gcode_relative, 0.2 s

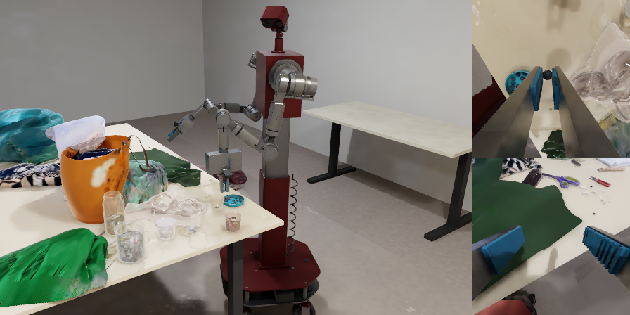R 525 -376 108, 76 0 -65, 0 -100 0, 74. L 285 397 109, 0 1 -100, 96 26 0, 12. Base. Head 51 47. Camera 435 2016 843, -12 -93 -34, -99 12 0

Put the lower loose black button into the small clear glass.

T2 G91 G1 X23.3 Y-28.1 Z22.5 A0.0 B0.0 C0.0 S3.0
